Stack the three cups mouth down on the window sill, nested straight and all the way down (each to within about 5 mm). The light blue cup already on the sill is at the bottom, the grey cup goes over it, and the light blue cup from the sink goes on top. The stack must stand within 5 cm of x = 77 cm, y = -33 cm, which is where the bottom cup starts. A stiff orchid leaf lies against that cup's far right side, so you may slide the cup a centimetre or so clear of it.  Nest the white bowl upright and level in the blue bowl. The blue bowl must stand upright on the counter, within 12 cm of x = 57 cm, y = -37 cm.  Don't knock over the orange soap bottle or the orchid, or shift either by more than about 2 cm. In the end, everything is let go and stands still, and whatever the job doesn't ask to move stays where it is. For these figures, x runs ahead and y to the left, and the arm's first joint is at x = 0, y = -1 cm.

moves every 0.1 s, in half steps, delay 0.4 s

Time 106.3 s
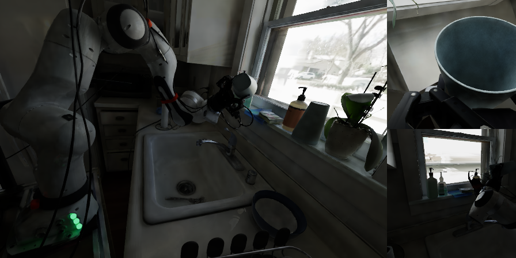C525 R550517392542434438450426545076e440491387

R570484482473494521490
R573484486469494521490
R581480489465494524490
R588480483462496525490
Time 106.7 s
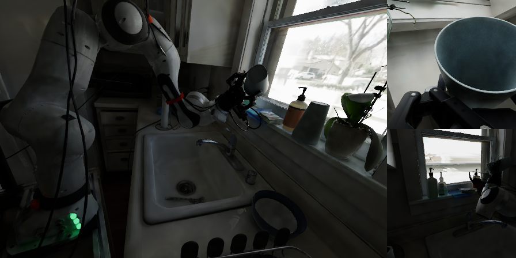C525 R560512389547429448454430554076e441489384

R592480481460498525490
R583484484463498522490
R585488488462500525490
R588488492458500525490
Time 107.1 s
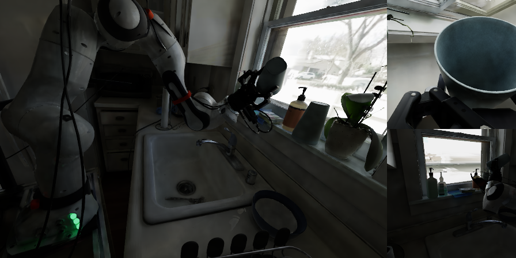C525 R571506385552425460457436564076e443488381

R575492500463500522490
R581490501459502523490e507506505
R585492502455504524490e508512513
R591494511448508527490
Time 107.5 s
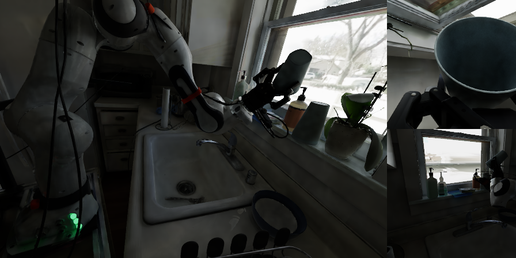C525 R583502381558423474462446575076e446487377

R590498518443508526490
R584506529442510528490
R579514534442512528490e506538558
R571522539444516530490e502542571
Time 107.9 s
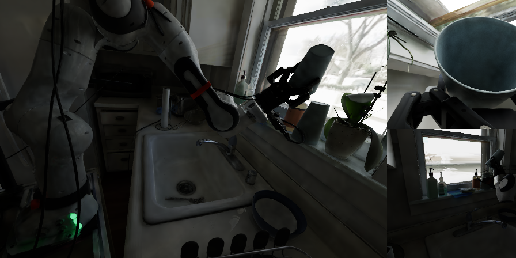C525 R594499376565425487469458585076e447487375

R563524548444516528490
R546520557455510520490
R539522554466508516490e502552573
R536522545476506512490e504558574
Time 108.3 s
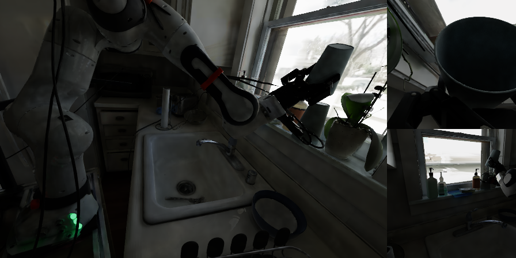C525 R604499374575434500479476595076e448488376

R533520541480506511490
R529516542483504509490
R527516540487502508490e506566570
R526514534489504508490e506568570
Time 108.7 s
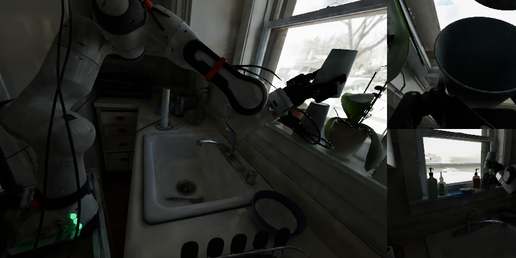C525 R610501377580441506486491599076e448492382

R524512535491502506490
R521510541491502506490
R516508538492500503490e503558554
R511504531e499548545
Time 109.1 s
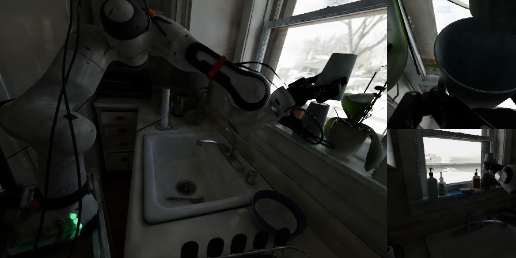C525 R613503379583444507489496599076e449497388

R507500527
R505502530
R505502528
R505502528
